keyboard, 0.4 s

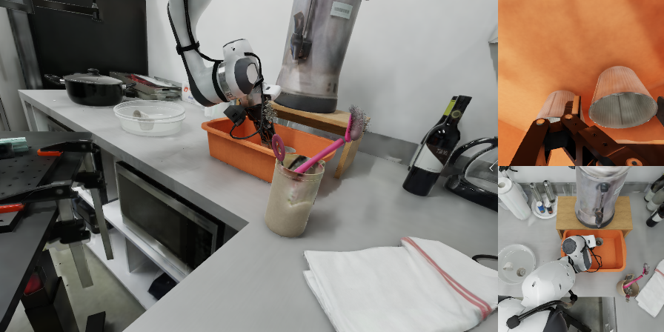R 111 255 751, 46 88 14, -32 2 95, 75. Camera 299, 6 42 91, 99 -14 0

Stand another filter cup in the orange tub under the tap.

> a33 r46 s16 k2 q2 j2 x1
